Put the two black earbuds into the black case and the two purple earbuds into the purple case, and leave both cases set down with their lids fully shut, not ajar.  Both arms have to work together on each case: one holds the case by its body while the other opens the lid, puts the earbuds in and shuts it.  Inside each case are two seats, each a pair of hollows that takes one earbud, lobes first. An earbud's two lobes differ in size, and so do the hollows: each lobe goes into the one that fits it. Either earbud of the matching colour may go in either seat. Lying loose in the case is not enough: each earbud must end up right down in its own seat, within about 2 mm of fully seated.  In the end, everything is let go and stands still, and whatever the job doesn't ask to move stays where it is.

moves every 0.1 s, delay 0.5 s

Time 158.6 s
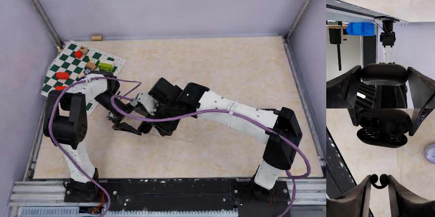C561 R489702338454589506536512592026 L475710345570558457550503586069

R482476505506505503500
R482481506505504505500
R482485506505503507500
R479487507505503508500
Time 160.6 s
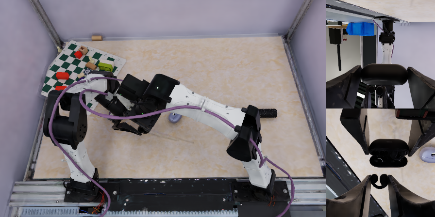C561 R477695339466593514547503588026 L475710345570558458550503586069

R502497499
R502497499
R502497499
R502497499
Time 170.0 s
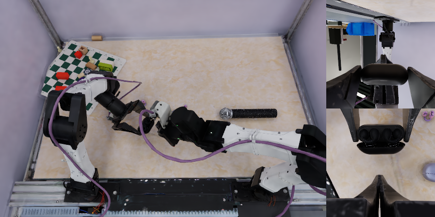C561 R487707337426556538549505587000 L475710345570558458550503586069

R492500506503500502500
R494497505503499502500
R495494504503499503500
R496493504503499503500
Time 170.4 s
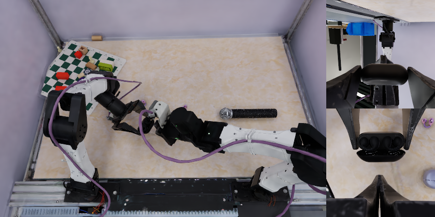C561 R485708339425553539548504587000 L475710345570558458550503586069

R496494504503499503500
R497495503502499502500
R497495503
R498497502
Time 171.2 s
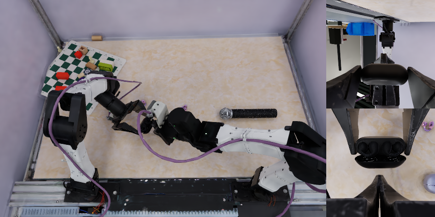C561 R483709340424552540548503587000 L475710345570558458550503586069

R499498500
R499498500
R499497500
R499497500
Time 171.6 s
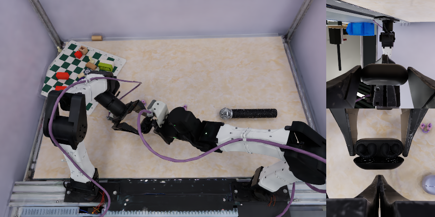C561 R483709341424551540548503588000 L475710345570558458550503586069

R499498500
R499498500
R499498500
R499498500
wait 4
R498497501
R496493503
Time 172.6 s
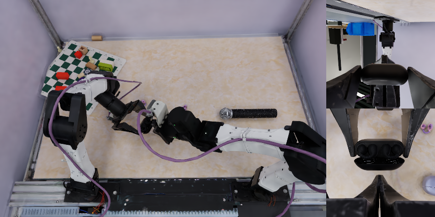C561 R483708341424551540548503588000 L475710345570558458550503586069

R495491504
R496493503
R497494502
R497494502
R497494502
R498496502
hold
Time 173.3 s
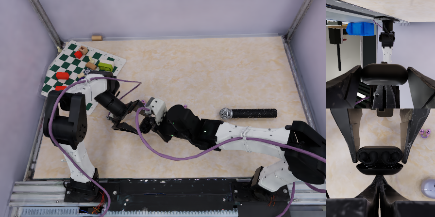C561 R481705341423550540548503588000 L475710345570558458550503587069

R502505500498500497500
R504507499498500497500
R503508499498500497500
R503506499
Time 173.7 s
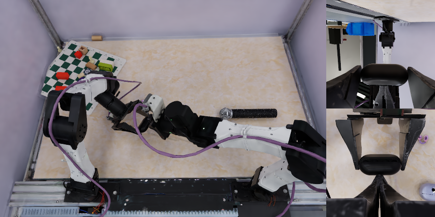C561 R479701342422548541548503588000 L475710345570558458550503587069

R503506500
R502505500
R501503500
hold
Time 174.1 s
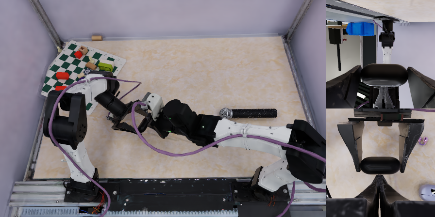C561 R479700343423549540548503588000 L475710345570558458550503587069

hold
hold
hold
hold
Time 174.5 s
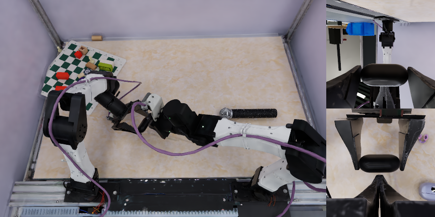C561 R479702343424551540548503588000 L475710345570558458550503587069

hold
R508500495 L493506501503501507490
R516500491 L486512502506503514490
R529497484 L481517503508504520490
R541495478 L478520505511504523490
R535493480 L481517507510502519490
R523496487 L480519509512501520490
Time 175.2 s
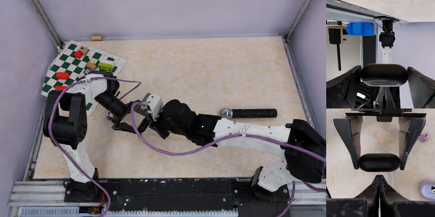C561 R479702343424551540548503588000 L475710345570558458550503586069

R511505492 L478521510513501522490
R507513494499500497500 L476524510514500524490
R507514494499500497500 L474526510515499526490
R506512495 L473527511517498526490
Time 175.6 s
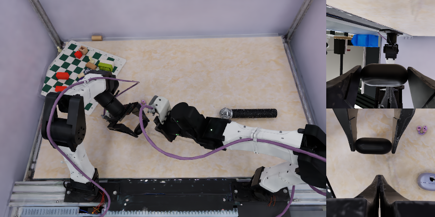C561 R486700339424551540548503588000 L471714344559569458553507585069

R506511495 L473528512518497527490
R504507496 L472527515519496526490
R502501497 L472527517520494526490
R500497498 L473526519521493525490
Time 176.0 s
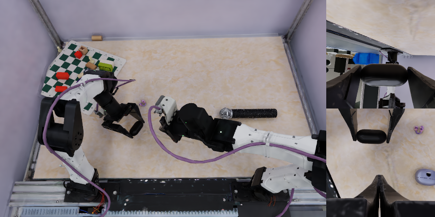C561 R489698338423549541548503588000 L465718345545582465552508585069

R500496500 L474526520522492524490
R500497500 L481518521518494518490
L485518522515495513490
L489518522513495510490
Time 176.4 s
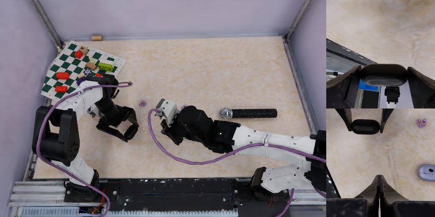C561 R490701337424551539548503588000 L458724344525594476550509586069

L490519519511496508490
L493517517509497506490
L495513518509498505490
L496513517508498504490
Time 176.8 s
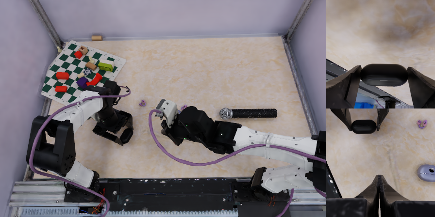C561 R490700336423551539547503588000 L453730344508599488545507589069

L497513515507499504490
L497513514506499504490
L497514514505499503490
L497513513505499503490
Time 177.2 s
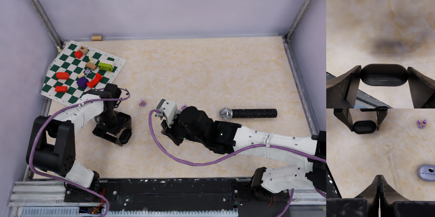C561 R490700336423551540548503588000 L451734345503600493542505590069

L496511512504499504490
L496509512504499504490
L496508512504499504490
L496508511504499504490
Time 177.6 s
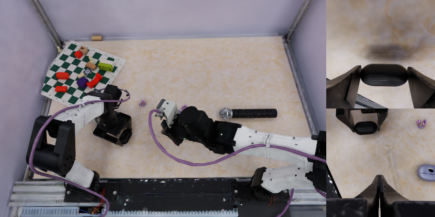C561 R490700336424551540548503588000 L451736345503600495542504591069

L496507511504499504490
L497506509503499503490
L498504507502499502490
L499502504
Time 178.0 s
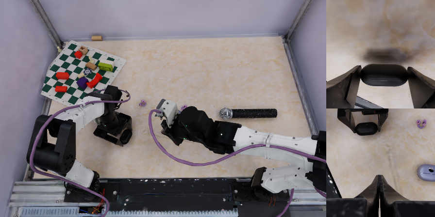C561 R490700336423551540548503588000 L451737345503600495542503591069

hold
hold
hold
hold
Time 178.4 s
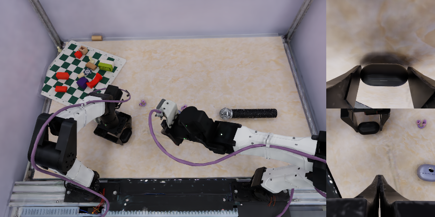C561 R490700336423551540548503588000 L450739348501600497542502591069

L500499499500500500519
L500499499500500500519
L500499499500500500518
hold
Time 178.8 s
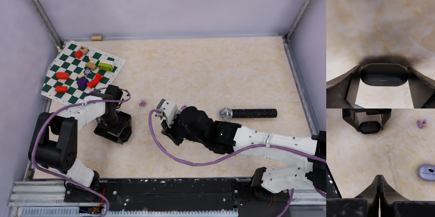C561 R490700336423551540548503588000 L450739349500600499541501591069

hold
hold
hold
L501482500
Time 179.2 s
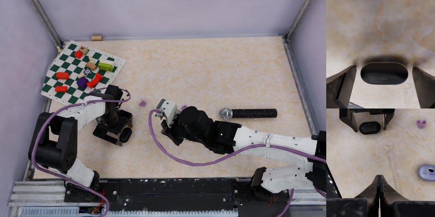C561 R490700336423551540548503588000 L450739349500600499541501591086

L502465501
L514456507
L526453515501501499500
L536467515500502500500
L538482513497501501500
L538494512495500502500
L527497510496499502500
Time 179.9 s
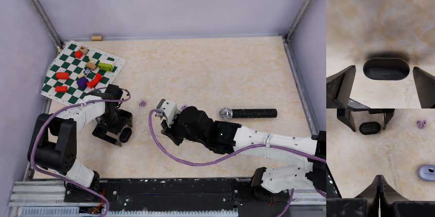C561 R490700336423550540548503588000 L450736348500600498541502591087

L528494513
L530492515499499501500
L538491519
L530494514
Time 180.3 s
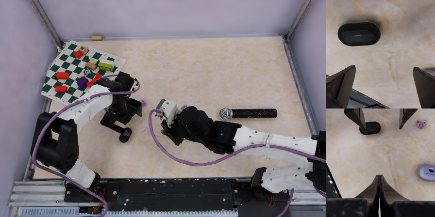C561 R490700336423550540548503588000 L462726354501600502545498589087

L529495513498499501500
L528494513498499501500
L537493518
L530495514499501501500
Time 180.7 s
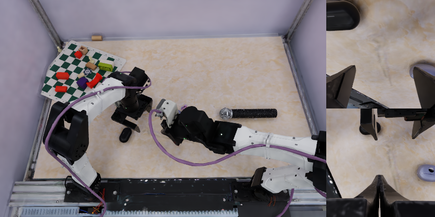C561 R490700336423550540548503588000 L472725359500600500546500589087

L527497510
L521498508497500502500
L522498510
L521499509
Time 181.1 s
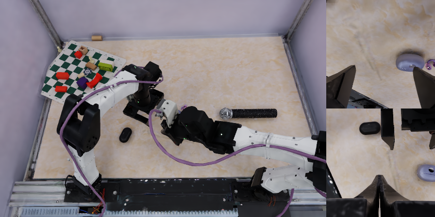C561 R490700336423550540548503588000 L483723364501600500547499588087

L515499505
L508503503
L503506501498500502500
L501509501
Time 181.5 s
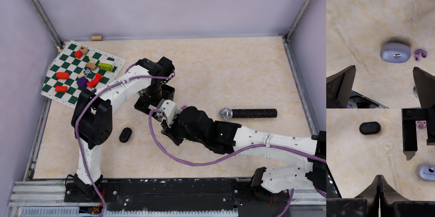C561 R490700336423550540548503588000 L493722368501600500548499588087

L502510501
L502510502
L503511503
L503511503
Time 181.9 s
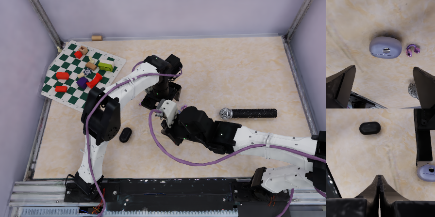C561 R490700336423550540548503588000 L498723370501600500548500588087

L502510503
L501508502
L500508501
L500507501
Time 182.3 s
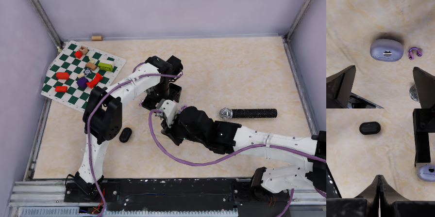C561 R490700336423550540548503588000 L498725370500600498548502588087

L500507500
L500507500
L500504500
hold
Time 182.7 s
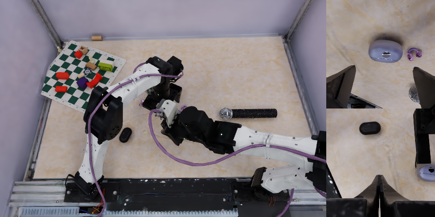C561 R490700336423550540548503588000 L498725370500600498548501588087

hold
hold
hold
hold
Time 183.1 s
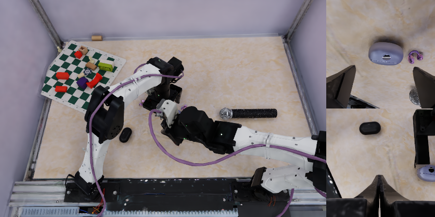C561 R490700336423550540548503588000 L498727370499600498548503587087

L500500502500507500500
L501500504500514499500
L501502504500514499500
L502501505501512499500
L502504504501508499500
L502508505502506498500
L502508506502504498500
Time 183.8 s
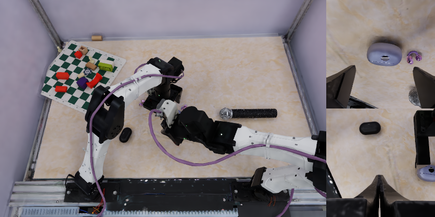C561 R490700336423550540548503588000 L499728371499600498549502587087

L500512504501503499500
L500512503501503499500
L499513502
L499513502
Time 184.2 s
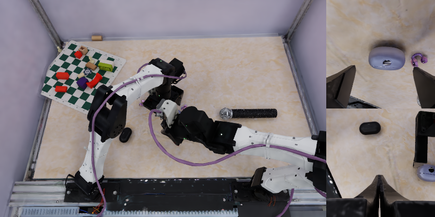C561 R490700336423550540548503588000 L499730370498600497557504582087

L499510503
L500510503
L499510502
L499510501
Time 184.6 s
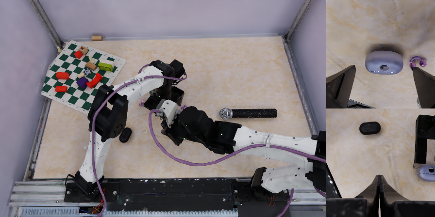C561 R490700336423550540548503588000 L499733371499600498558502582087

L498507501
L498505502
L498502502
L498502501
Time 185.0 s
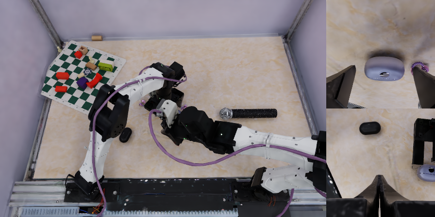C561 R490700336423550540548503588000 L499736371499600498558502582087

L498502500
L498502500
L498502500
L499502500
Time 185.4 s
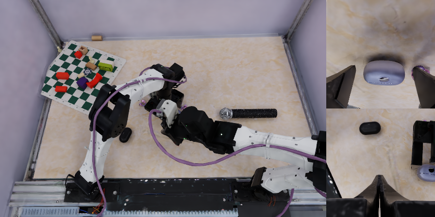C561 R490700336423550540548503588000 L499737371499600498558502582087

hold
hold
hold
hold
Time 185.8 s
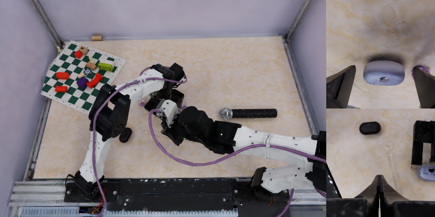C561 R490700336423550540548503588000 L499737371499600499559502581087

hold
L500499500500500500460
L500499500500499500460
L500499500500500500460
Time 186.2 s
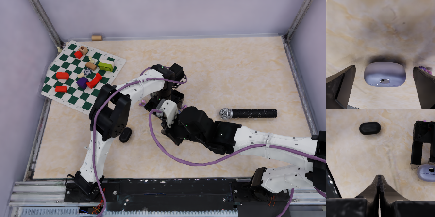C561 R490700336423550540548503588000 L499738371499600498560502580087

L500499500500499500460
L500499500500500500460
L500499500500500500460
L500490500
L501481500
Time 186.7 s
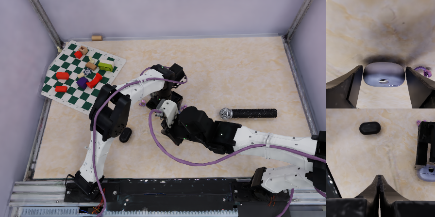C561 R490700336423550540548503588000 L499738371499600498560502580065

L501471500497499497490
L501461500495499495490
L500461499490498490490
L496466495485497486490
L494472492481496483490
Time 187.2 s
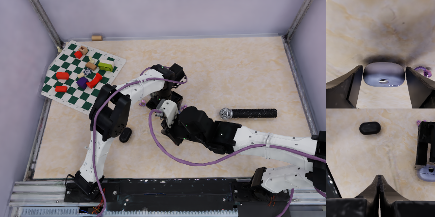C561 R490700336423550540548503588000 L499738371499600498560502580065

L496474489479496481490
R503495514499500496500 L501474489482497481490
R505490528498501492500 L505475490484498481490
R506484541497502488500 L506477490486499482490
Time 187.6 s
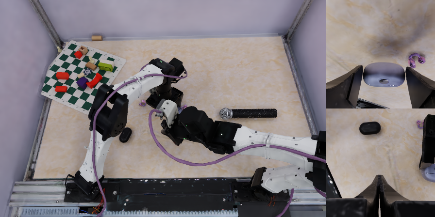C561 R490700336423550540548503588000 L500731371503600494559503580065

R507487534498501489500 L506480492489499486490
R509491529496498487500 L505481493489498486490
R512496526494497485500 L504481493489497485490
R512493534493497483500 L503480494488496483490
